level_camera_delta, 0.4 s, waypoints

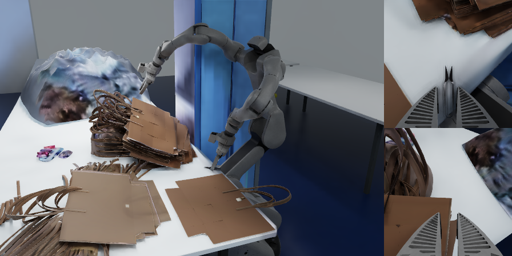R -350 559 2281, -49 81 33, -7 -41 91, 33. L 128 901 1800, -33 93 17, 34 -5 94, 39. Camera 920, 0 34 94, 100 0 0

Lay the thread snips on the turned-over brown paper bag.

R500500500500500500501 L500499501501501500471
